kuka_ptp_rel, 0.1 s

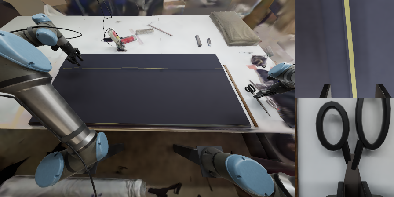R joints -125 -121 -95 -56 90 -39, 438 -872 38, -1 0 -100, 7 -100 0, 22. L joints -62 -133 -64 -75 89 -58, 734 633 103, 0 0 -100, 100 -7 0, 56. Camera 122 1 650, 43 2 -91, 2 -100 -1

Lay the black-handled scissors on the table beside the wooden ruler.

R: PTP_REL {A1 0.02, A2 -0.38, A3 -0.23, A4 0.59, A5 0.00, A6 0.02}
R: GRIP(0.4)
L: GRIP(54.9)
